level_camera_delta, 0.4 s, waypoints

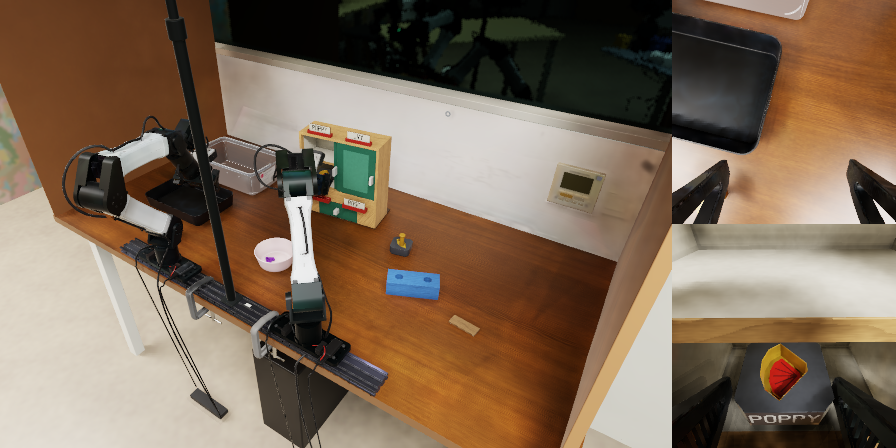R -53 772 1377, 45 29 84, 88 0 -48, 73. L -406 739 1259, 16 87 47, 94 0 -33, 81. Camera 901, 0 57 82, 100 1 0

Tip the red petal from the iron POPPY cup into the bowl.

R501500500500500499496 L500500500500500500499
